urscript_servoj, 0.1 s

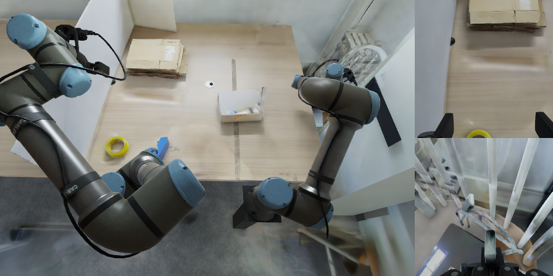R joints -112 -149 -72 -22 67 46, 707 -851 -39, 24 -54 -81, -95 -30 -8, 8. L joints -45 -53 -111 -86 73 42, 368 367 415, 46 1 -89, 0 -100 -1, 87. Camera -200 -49 1006, 47 0 -88, 2 -100 1
servoj([-1.9615, -2.5946, -1.2609, -0.3777, 1.1767, 0.7959]) # right
rq_move(231) # right
servoj([-0.7928, -0.9271, -1.9329, -1.4959, 1.2713, 0.7244]) # left
rq_move(1) # left

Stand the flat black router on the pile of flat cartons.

servoj([-1.9610, -2.5934, -1.2561, -0.3740, 1.1768, 0.7970]) # right
rq_move(254) # right
